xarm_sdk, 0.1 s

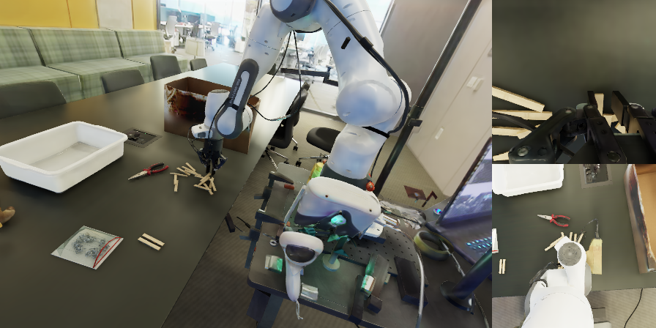R 480 -118 24, -2 1 -100, -100 3 2, 21. Camera 89 662 599, 25 -82 -51, -91 -38 16
arm.set_servo_cartesian([480.1, -118.2, 23.9, 178.7, 0.6, -91.8])
arm.set_gripper_position(212)

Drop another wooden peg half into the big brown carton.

arm.set_servo_cartesian([483.3, -120.6, 16.9, 179.8, 0.0, -91.9])
arm.set_gripper_position(204)
